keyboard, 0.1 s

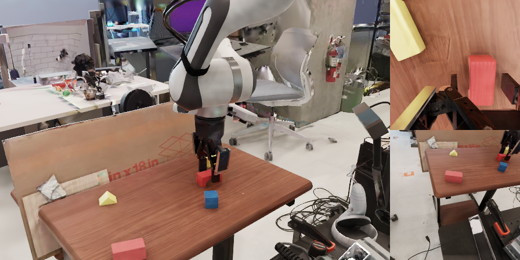R 36 459 851, 0 100 1, 49 1 -87, 60. Camera 484, 0 37 93, 100 0 0

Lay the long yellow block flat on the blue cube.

> d1 r5 w12 q3
